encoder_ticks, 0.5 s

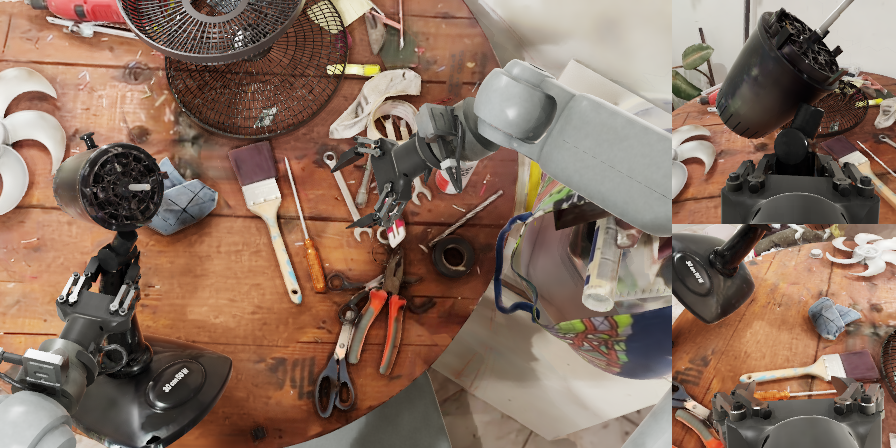R joints 25 28 -79 89 50 -5 -53, 480 -140 180, 3 69 -72, 100 -3 0, 89. L joints 61 -23 -4 -128 -60 27 -20, 469 171 230, 78 -37 -50, -46 -89 -6, 41. Camera 162 -40 1202, 27 -8 -96, -28 -96 0
2335,2368,1146,3055,2622,1986,1444,89,2738,1790,2002,593,1364,2351,1823,41

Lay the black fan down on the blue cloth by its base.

2335,2368,1146,3055,2622,1986,1444,89,2577,1662,2189,524,1210,2524,1497,0
